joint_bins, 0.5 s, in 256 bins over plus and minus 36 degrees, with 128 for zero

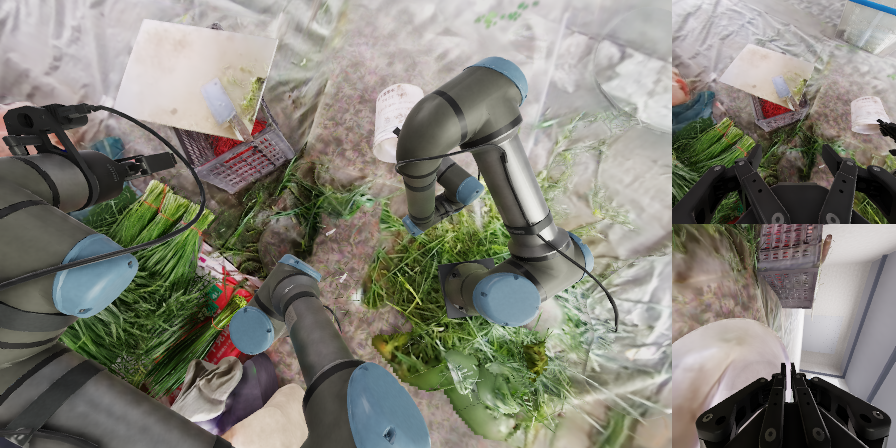R joints -65 -156 -135 96 97 -97, 525 -171 206, 82 53 -23, 15 19 97, 8. L joints -45 -54 -111 -84 72 40, 373 365 615, 48 2 -87, 1 -100 -1, 88. Camera 142 -17 1049, 13 11 -99, -14 -98 -13

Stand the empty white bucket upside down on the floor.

128 129 127 127 128 128 145 128 128 128 128 128 128 255
